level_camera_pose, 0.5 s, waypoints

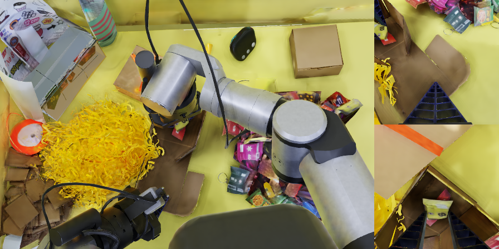R -15 1104 241, 0 100 0, 92 0 40, 39. L -50 1104 55, 62 67 42, 56 0 -83, 0. Camera 1122, 0 98 20, 100 0 0
R496776310500600500592500540039 L488776264562567542556500417000

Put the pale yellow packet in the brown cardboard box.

R496776310500600499592500540051
